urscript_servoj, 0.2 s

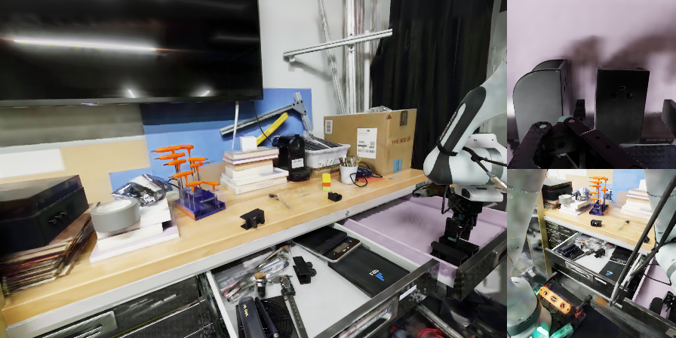R joints -46 32 -1 -120 1 153 128, 389 -422 233, 0 0 -100, 7 -100 0, 72. Camera 89 383 657, 91 -36 -23, -38 -92 -7
servoj([-0.8011, 0.5635, -0.0188, -2.0958, 0.0170, 2.6638, 2.2333])
rq_move(35)

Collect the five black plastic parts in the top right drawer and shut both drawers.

servoj([-0.7990, 0.5359, -0.0206, -2.1040, 0.0152, 2.6611, 2.2354])
